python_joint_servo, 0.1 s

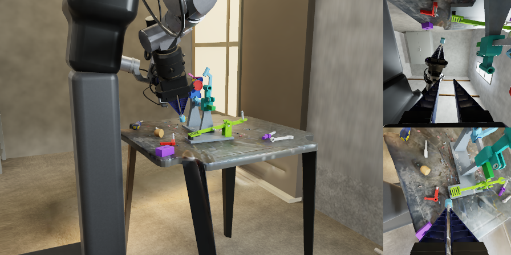R joints -38 -69 84 -144 -8 55 -66, 205 -109 123, 32 43 -85, 94 -25 23, 8. L joints -7 31 -11 -84 116 84 13, 244 59 201, -6 -99 -15, 100 -6 -1, 33. Camera -218 -1180 325, 39 90 -22, 92 -40 0
right.servo_j([-0.656, -1.208, 1.466, -2.506, -0.145, 0.968, -1.158])
right.gripper.move(0.008)
left.servo_j([-0.116, 0.546, -0.186, -1.463, 2.019, 1.464, 0.235])
left.gripper.move(0.033)

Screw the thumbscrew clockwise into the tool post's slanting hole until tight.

right.servo_j([-0.576, -1.275, 1.461, -2.486, 0.007, 0.777, -1.214])
right.gripper.move(0.000)
left.gripper.move(0.032)
